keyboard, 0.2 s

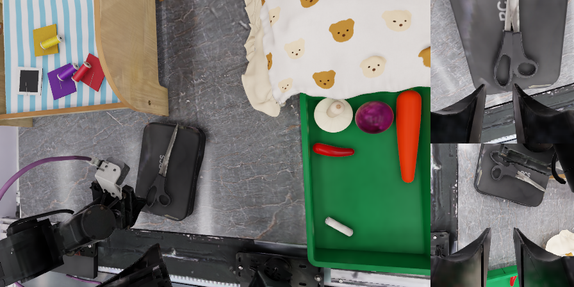R -234 414 -198, -60 77 23, -11 -37 92, 29. L -368 565 -131, 15 91 38, 96 -4 -29, 32. Camera 675, -29 96 0, 96 29 0

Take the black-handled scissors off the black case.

L> a1 f2
